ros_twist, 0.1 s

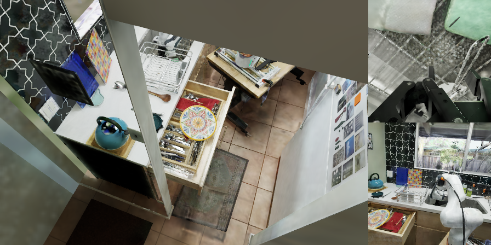R 477 -521 58, 17 -10 -98, 34 94 -3, 46. Camera 1392 833 1693, -34 -39 -86, -75 66 -1

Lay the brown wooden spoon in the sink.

twist: {linear: {x: 0.000, y: 0.000, z: 0.000}, angular: {x: 0.00, y: 0.00, z: 0.00}}
gripper: {position: 0.045}
